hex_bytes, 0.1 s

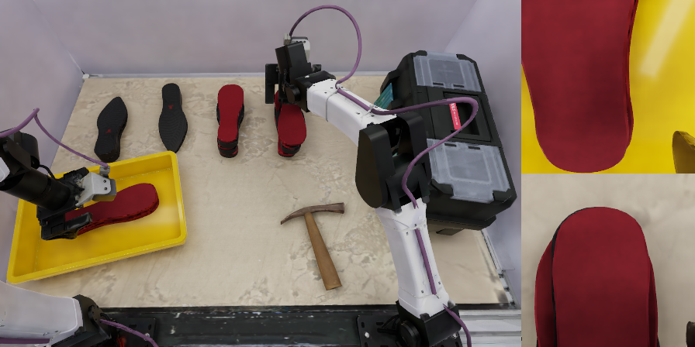R 86 621 603, 2 63 77, 100 -2 -2, 90. L -430 635 237, 17 99 5, 34 -1 -94, 80. Camera 694, 0 87 49, 100 0 0

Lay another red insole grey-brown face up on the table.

80D8077608517FD81B0007FC7FE8018008008001DB
